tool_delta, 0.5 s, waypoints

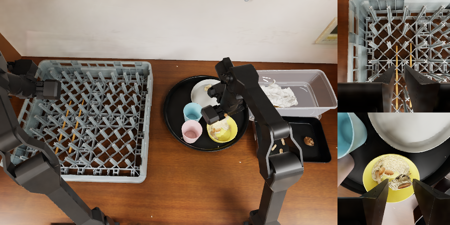R 206 705 333, 5 100 -3, 90 -4 43, 33. L -438 605 376, 0 92 38, 100 1 -3, 13. Camera 805, -1 90 44, 100 1 0

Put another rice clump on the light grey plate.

R637505548509531555494 L500501500500501500501
